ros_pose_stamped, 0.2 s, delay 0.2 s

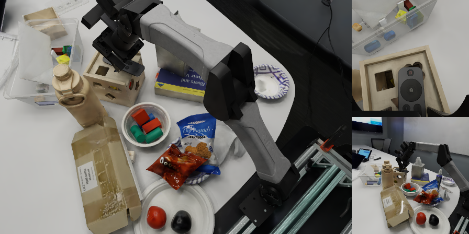R 560 92 149, 54 21 -82, 34 -94 -1, 60. Camera 102 268 701, 34 -29 -89, -64 -77 0
pose: {position: {x: 0.5602, y: 0.0925, z: 0.1489}, orientation: {x: -0.939, y: -0.163, z: -0.297, w: 0.059}}
gripper: {position: 0.0596}

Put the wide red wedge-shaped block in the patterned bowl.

pose: {position: {x: 0.5149, y: 0.0945, z: 0.2028}, orientation: {x: -0.949, y: -0.110, z: -0.295, w: 0.032}}
gripper: {position: 0.0599}
